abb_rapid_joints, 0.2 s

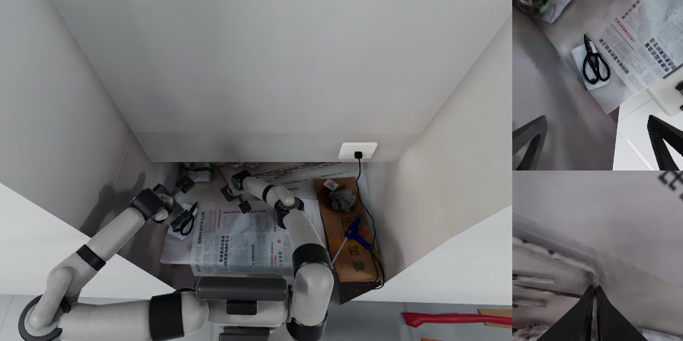R joints -58 -11 -83 -42 -91 -40 -19, 494 102 15, 30 15 -94, -56 82 -4, 3. L joints -103 93 -81 -138 74 71 -13, 277 253 344, 31 0 -95, -63 -75 -21, 89. Camera -90 -43 1241, 50 3 -87, 3 -100 -2
T_ROB_R: MoveAbsJ [-57.9,-10.9,-82.9,-42.0,-91.1,-40.3,-19.2], vmax, fine, tool0;
T_ROB_R: g_MoveTo 2.9;
T_ROB_L: MoveAbsJ [-102.9,93.3,-81.3,-137.6,74.3,70.6,-13.1], vmax, fine, tool0;
T_ROB_L: g_MoveTo 89.1;

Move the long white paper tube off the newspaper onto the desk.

T_ROB_R: MoveAbsJ [-57.7,-11.9,-82.6,-41.1,-91.6,-40.1,-19.2], vmax, fine, tool0;
T_ROB_R: g_MoveTo 0.0;
